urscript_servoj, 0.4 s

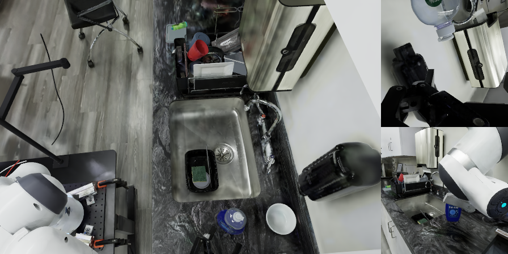R joints -24 24 -18 -111 92 82 -113, 621 -163 313, 60 80 0, -74 55 38, 88. Camera 515 -189 1085, 5 45 -89, 99 -12 -1
servoj([-0.4122, 0.4144, -0.3199, -1.9368, 1.6122, 1.4379, -1.9659])
rq_move(0)

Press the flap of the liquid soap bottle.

halt
